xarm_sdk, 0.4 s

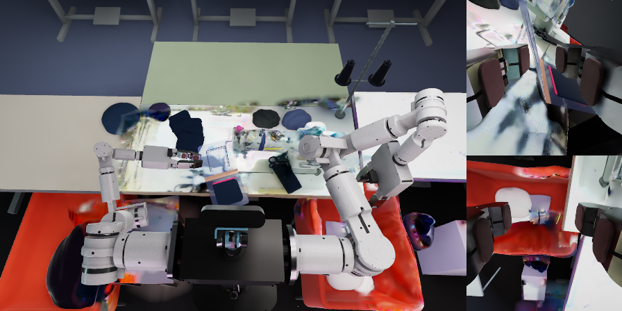R 258 -518 331, -3 -1 -100, 100 2 -3, 101. L 497 182 115, 8 -95 -29, -85 -21 48, 49. Camera -129 -10 1393, 46 2 -89, 2 -100 -1
right.set_servo_cartesian([258.0, -518.2, 331.2, -178.3, 0.7, 91.3])
right.set_gripper_position(850)
left.set_servo_cartesian([497.4, 182.2, 115.1, 120.9, -56.0, -21.8])
left.set_gripper_position(408)

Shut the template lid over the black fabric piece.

right.set_servo_cartesian([257.9, -518.3, 331.0, -178.3, 0.7, 91.4])
left.set_servo_cartesian([472.4, 170.9, 128.0, 126.9, -70.2, -30.2])
left.set_gripper_position(401)
